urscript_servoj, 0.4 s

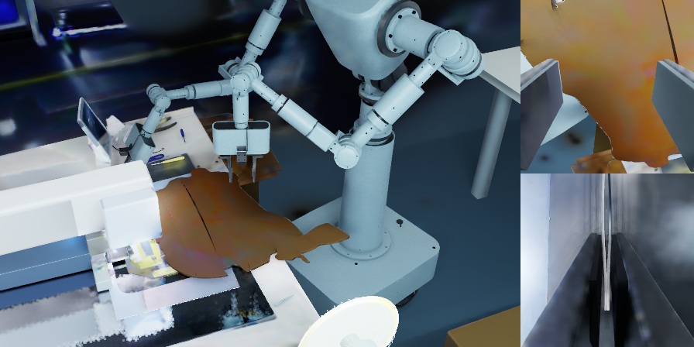R joints 148 -82 -86 -68 0 65 9, 745 -427 33, 52 -14 -84, -27 -96 0, 5. L joints -156 -107 139 -86 -21 121 -114, 590 69 249, 0 0 -100, 81 -58 0, 59. Base. Head -15 53. Camera 1475 1311 1367, -49 -64 -59, -79 61 0
servoj([2.5785, -1.4356, -1.4963, -1.1833, -0.0076, 1.1387, 0.1625]) # right
rq_move(241) # right
servoj([-2.7280, -1.8622, 2.4275, -1.5039, -0.3707, 2.1201, -1.9971]) # left
rq_move(85) # left
set_base([0.000, 0.000, 0.0000])
set_head([-0.2586, 0.9184])

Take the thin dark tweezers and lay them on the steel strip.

servoj([2.5768, -1.4367, -1.4980, -1.1659, -0.0075, 1.1201, 0.1654]) # right
rq_move(193) # right
rq_move(87) # left
